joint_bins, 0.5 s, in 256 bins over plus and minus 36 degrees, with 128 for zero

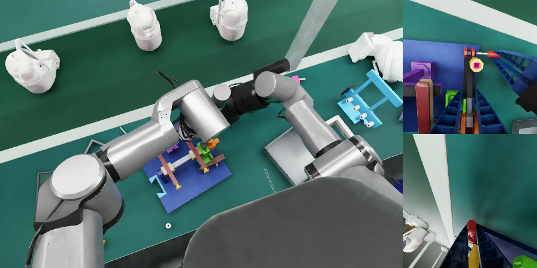R joints -40 -26 12 -51 -69 60 -30, 494 -116 34, 31 59 -74, -85 -18 -50, 12. L joints -80 13 -74 -66 61 73 -1, 421 -66 92, 23 -3 -97, 30 -95 10, 20. Camera 144 23 878, 31 -11 -94, -33 -95 0

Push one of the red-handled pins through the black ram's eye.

130 129 129 123 131 127 133 0 128 128 128 128 128 128 128 0
